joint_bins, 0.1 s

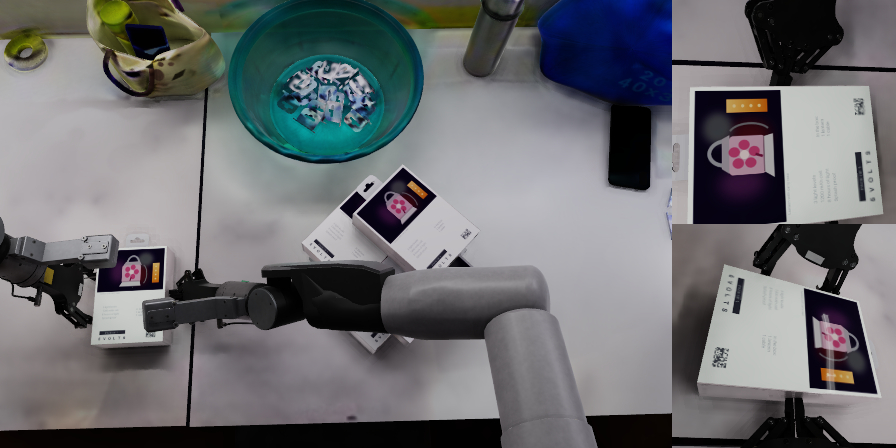R joints 68 2 -113 -77 51 14 -2, 364 261 24, 21 74 -63, 94 2 34, 0. L joints -95 69 128 -76 -29 -3 -66, 359 399 30, -13 -28 -95, -99 -2 14, 70. Camera 147 -9 1021, 32 -1 -95, -2 -100 0

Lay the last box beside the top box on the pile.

125 129 132 128 122 129 131 0 128 128 128 127 128 128 128 255
